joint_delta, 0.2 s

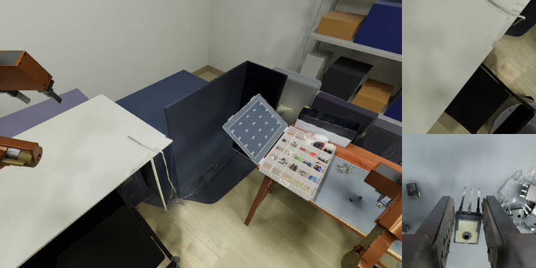R joints 127 -94 -31 -109 -28 112 3, 474 -654 68, 3 -26 -97, -85 -52 11, 15. L joints 12 69 -86 -110 -48 148 -47, 606 457 408, 34 -2 -94, -1 -100 2, 84. Base. Camera 163 -3 728, 70 1 -72, 1 -100 0

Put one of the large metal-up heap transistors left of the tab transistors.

R543519418576557501420496
